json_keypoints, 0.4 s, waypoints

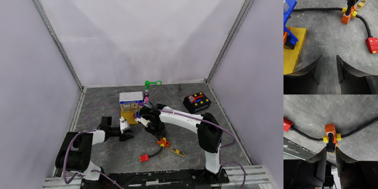R 219 -47 90, 0 -1 -100, 82 -58 0, 21. L 259 126 59, 13 -94 -32, -99 -14 2, 36. Camera -123 67 893, 65 -2 -76, -5 -100 -2
{"right": {"points": [219.2, -46.4, 210.3, 202.3, -35.5, 90.3, 235.9, -59.3, 90.4]}, "left": {"points": [243.4, 239.1, 97.3, 231.2, 122.4, 59.5, 286.7, 130.4, 58.6]}}

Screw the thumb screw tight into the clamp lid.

{"right": {"points": [216.5, -44.3, 207.7, 190.6, -30.1, 87.6, 241.8, -61.6, 87.8]}, "left": {"points": [243.8, 239.3, 97.7, 231.2, 122.8, 59.5, 287.2, 130.7, 58.7]}}
